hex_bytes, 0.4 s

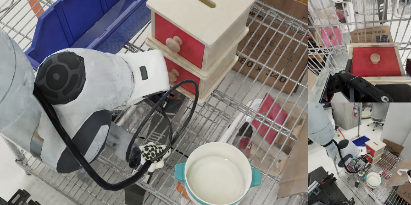R 2 806 479, 35 82 45, -79 0 61, 88. Camera 910, 0 88 48, 100 0 0

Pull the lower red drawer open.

7A282F9567EE8127F95D7
